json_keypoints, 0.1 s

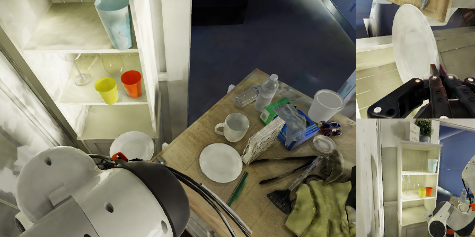R 527 143 142, 65 -58 -49, -37 33 -87, 5. Camera 135 -20 922, 58 -9 -81, -16 -99 0
{"arm": {"points": [448.7, 212.8, 200.7, 531.3, 139.1, 152.8, 522.1, 147.2, 131.1]}}

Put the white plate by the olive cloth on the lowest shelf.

{"arm": {"points": [480.7, 231.2, 183.6, 568.7, 165.6, 133.9, 560.8, 171.5, 116.4]}}
